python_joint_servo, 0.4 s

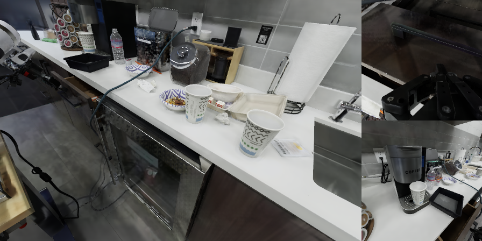R joints 20 25 26 -142 -93 127 119, 382 242 -77, 59 -34 -73, -1 91 -42, 0. Camera 191 -675 313, 66 47 -59, 63 -77 9
arm.servo_j([0.350, 0.429, 0.455, -2.486, -1.632, 2.224, 2.085])
arm.gripper.move(0.000)

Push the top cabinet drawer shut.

arm.servo_j([0.375, 0.536, 0.386, -2.372, -1.850, 2.144, 2.176])
